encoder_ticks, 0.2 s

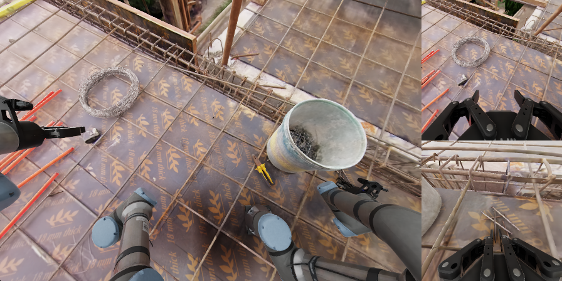R joints -154 -115 -135 9 112 -35, 199 -825 21, 54 -23 -81, -40 -92 0, 15. L joints -46 -53 -111 -85 70 42, 376 397 426, 48 -1 -88, -3 -100 0, 87. Camera 178 -109 886, 30 2 -95, -1 -100 -3
293,734,511,2151,3328,1648,15,1530,1443,785,1078,2843,2531,87

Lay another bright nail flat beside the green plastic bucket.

294,728,511,2158,3328,1648,15,1530,1443,785,1078,2843,2531,88
